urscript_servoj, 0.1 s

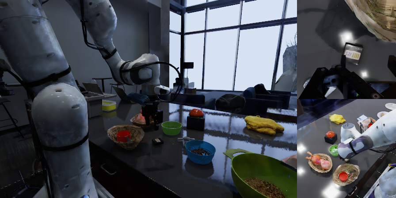R joints -19 -17 22 -158 11 144 7, 386 7 85, 2 1 -100, 25 97 1, 72. Camera -133 -422 370, 74 64 -21, 65 -76 -2
servoj([-0.3371, -0.2929, 0.3815, -2.7630, 0.1967, 2.5204, 0.1171])
rq_move(45)

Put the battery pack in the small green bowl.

servoj([-0.3951, -0.2286, 0.4024, -2.7083, 0.1536, 2.5111, 0.2590])
rq_move(46)
